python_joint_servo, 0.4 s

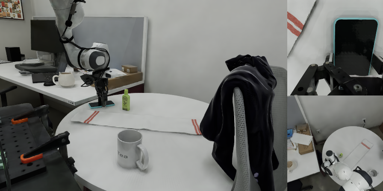R joints 40 63 -6 -88 10 151 39, 548 377 6, 0 1 -100, 18 98 0, 71. Camera 100 -524 404, 61 72 -32, 77 -63 5
arm.servo_j([0.701, 1.097, -0.107, -1.545, 0.176, 2.633, 0.685])
arm.gripper.move(0.071)

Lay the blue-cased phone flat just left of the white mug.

arm.servo_j([0.711, 0.990, -0.116, -1.622, 0.172, 2.603, 0.688])
arm.gripper.move(0.031)
